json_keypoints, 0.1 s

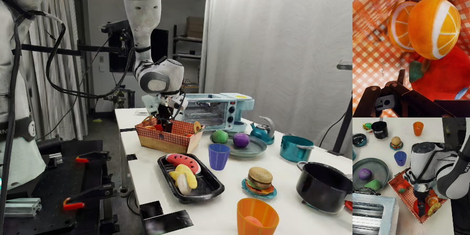R 457 292 45, -5 32 -95, -4 95 32, 88. Camera 216 -486 349, 36 89 -27, 93 -36 5
{"arm": {"points": [462.9, 253.2, 158.3, 459.8, 240.6, 27.3, 454.9, 342.9, 62.2]}}

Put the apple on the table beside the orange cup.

{"arm": {"points": [463.0, 255.1, 153.0, 460.0, 244.6, 22.7, 455.5, 342.8, 56.2]}}
